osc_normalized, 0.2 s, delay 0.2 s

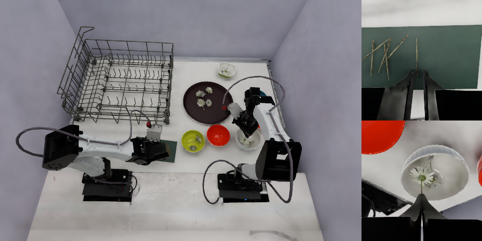R 199 -330 108, 4 2 -100, 74 -67 2, 1. L 131 97 38, 64 -7 -77, -11 -99 -1, 13. Camera -199 -21 976, 47 0 -88, 4 -100 2

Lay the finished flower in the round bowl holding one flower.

[0.002, 0.000, 0.001, 0.000, 0.000, 0.000, 1.00, -0.003, -0.001, -0.003, 0.000, 0.000, 0.000, 0.71]
